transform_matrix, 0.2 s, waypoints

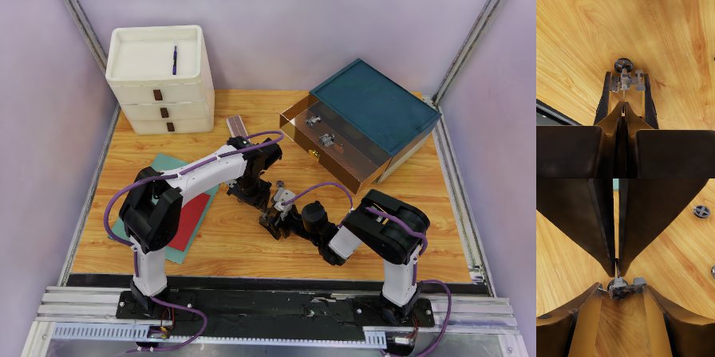R 252 25 28, 48 83 -27, 87 -49 2, 45. L 257 41 75, 3 2 -100, 87 -50 2, 0. Camera -164 1 957, 51 2 -86, 3 -100 -1
right matrix: 0.115 0.869 0.482 0.252 0.245 -0.495 0.834 0.025 0.963 0.022 -0.270 0.028; gripper: 0.045
left matrix: 0.497 0.867 0.029 0.257 0.867 -0.498 0.016 0.041 0.028 0.017 -0.999 0.075; gripper: 0.000

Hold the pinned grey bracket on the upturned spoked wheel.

right matrix: 0.116 0.869 0.480 0.252 0.246 -0.494 0.834 0.025 0.962 0.021 -0.272 0.028; gripper: 0.039
left matrix: 0.504 0.864 0.012 0.256 0.863 -0.504 0.012 0.040 0.016 0.004 -1.000 0.076; gripper: 0.001
